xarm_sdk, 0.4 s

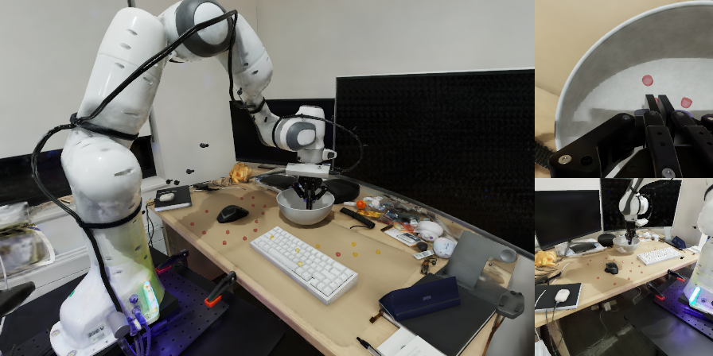R 584 -157 73, 0 2 -100, -25 97 2, 8. Camera -217 -560 503, 76 56 -34, 58 -81 -4
arm.set_servo_cartesian([583.9, -157.3, 73.5, 179.1, 0.5, -165.3])
arm.set_gripper_position(78)

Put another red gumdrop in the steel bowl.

arm.set_servo_cartesian([593.3, -160.6, 43.3, 179.9, 0.0, -165.1])
arm.set_gripper_position(0)
